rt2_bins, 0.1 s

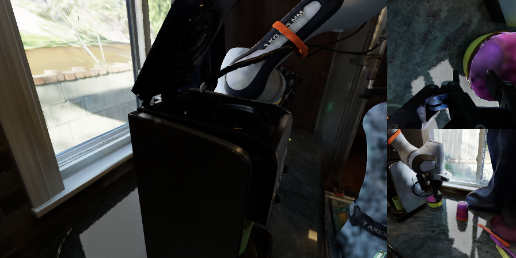R 441 29 93, 16 25 -96, 54 79 29, 40. Camera 240 538 446, 41 -83 -39, -90 -44 0

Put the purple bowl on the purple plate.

0 128 128 128 128 128 128 140
